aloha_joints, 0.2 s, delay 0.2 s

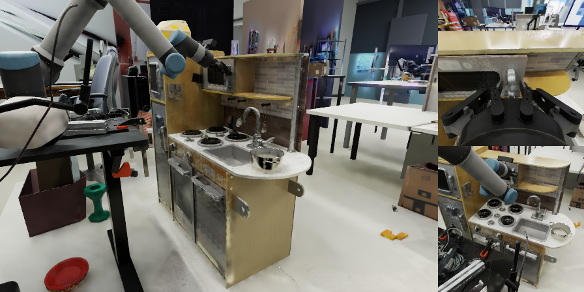R joints -195 -51 101 -199 -76 -8, 801 -13 408, 86 2 -50, 2 -100 0, 42. Camera 150 -1117 437, 46 84 -30, 87 -48 0
[-3.404, -0.885, 1.760, -3.475, -1.324, -0.141, 0.49]

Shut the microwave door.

[-3.410, -0.900, 1.792, -3.492, -1.320, -0.144, 0.49]
